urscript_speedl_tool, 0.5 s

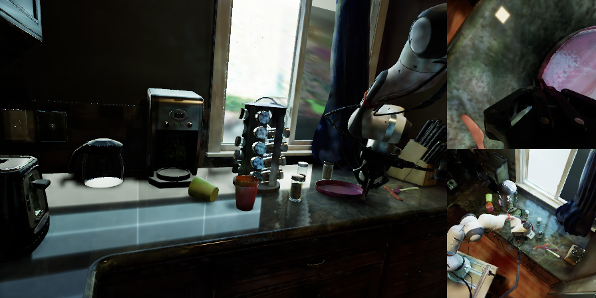R 586 325 952, -9 99 4, -89 -10 44, 4. Camera 349, 1 19 98, 100 -7 0

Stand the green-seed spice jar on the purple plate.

speedl(in_tool([0.004, 0.000, -0.014, 0.02, 0.00, 0.02]), a=5)
rq_move(180)
